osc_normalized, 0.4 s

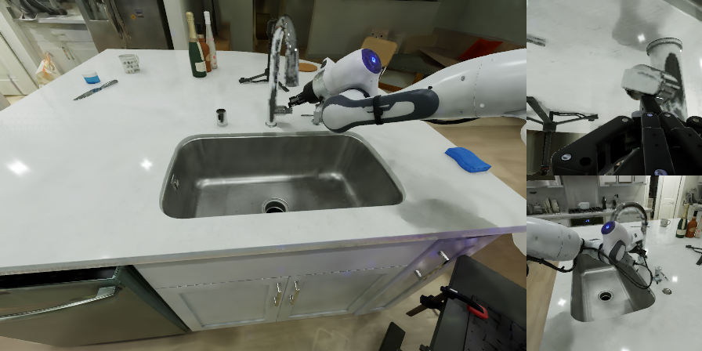R 915 -223 914, 76 -13 -64, 17 99 1, 0. Camera 445 428 1277, 49 -53 -69, -71 -70 3

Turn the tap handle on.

[0.003, 0.003, -0.001, 0.000, 0.000, 0.000, 0.99]
